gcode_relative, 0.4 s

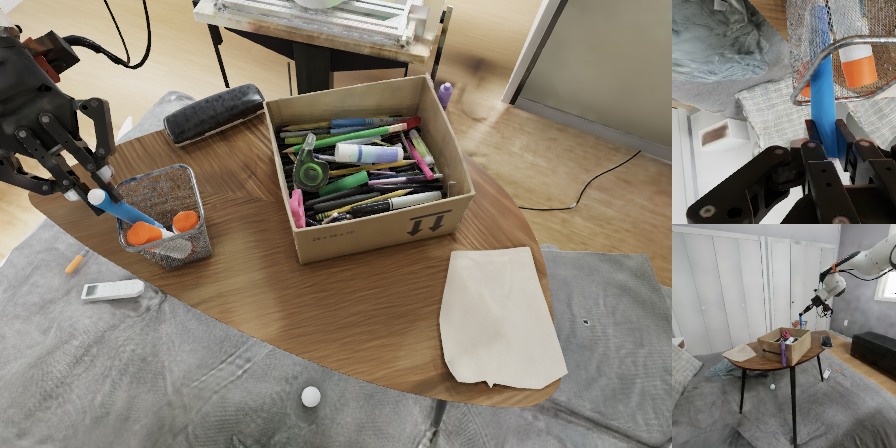R 793 17 152, 40 68 -62, -77 62 18, 17. Camera 941 319 552, -42 -12 -90, -28 96 0

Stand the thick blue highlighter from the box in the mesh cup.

G91 G1 X-0.3 Y-0.1 Z-6.7 A0.0 B0.0 C0.0 S0.0
